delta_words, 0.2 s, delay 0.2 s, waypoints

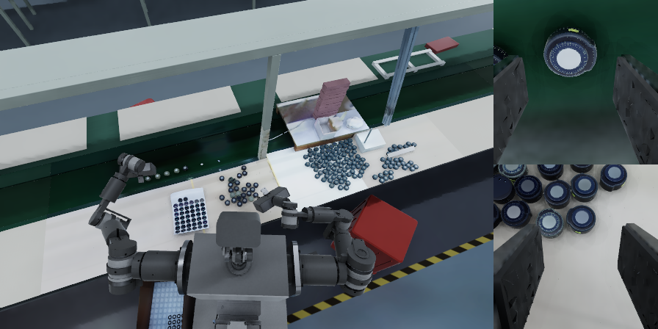R 94 1181 524, -31 82 48, 83 -1 55, 37. L -550 1244 671, -3 97 24, -99 0 -15, 43. Camera 1278, 1 86 52, 100 -1 0

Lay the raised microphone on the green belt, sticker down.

R down 1 away 1 tipaway 0 close 1 L right 4 up 41 near 30 tipaway 0
